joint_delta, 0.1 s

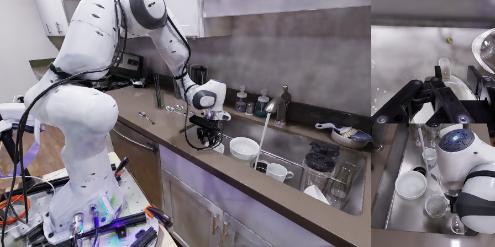R joints 28 36 -21 -120 25 144 -21, 524 63 -75, -16 3 -99, -18 98 6, 40. Camera -17 -500 467, 52 72 -46, 80 -60 -2

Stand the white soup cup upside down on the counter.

R505517491518490486522499
